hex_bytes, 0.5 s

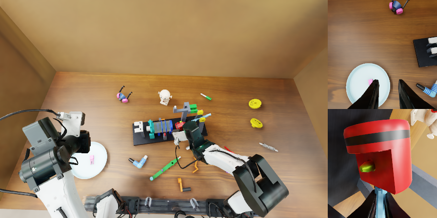R 136 809 366, 0 58 81, -40 -75 53, 11. L -292 583 219, -4 77 63, 100 5 0, 24. Camera 895, 0 87 49, 100 0 0

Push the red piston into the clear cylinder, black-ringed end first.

81A77A8498588858CAFFF800800800800800800BF2
